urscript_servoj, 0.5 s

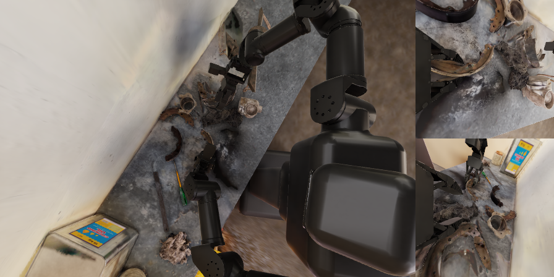R joints -28 -89 70 -100 -99 21 24, 326 -371 125, 35 58 -74, 14 -81 -57, 65. L joints -58 12 -99 -78 20 31 -37, 340 -119 31, -14 -45 -88, -95 32 -1, 32. Camera 330 -41 1087, 2 -16 -99, -99 -12 0
servoj([-0.4822, -1.5498, 1.2168, -1.7387, -1.7274, 0.3579, 0.4115]) # right
rq_move(78) # right
servoj([-1.0143, 0.2126, -1.7207, -1.3564, 0.3512, 0.5466, -0.6443]) # left
rq_move(167) # left

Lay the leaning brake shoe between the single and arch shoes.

servoj([-0.5465, -1.5238, 1.1658, -1.7287, -1.5278, 0.5479, 0.3144]) # right
rq_move(75) # right
servoj([-0.9875, 0.1991, -1.7045, -1.3177, 0.3361, 0.5279, -0.6580]) # left
rq_move(114) # left
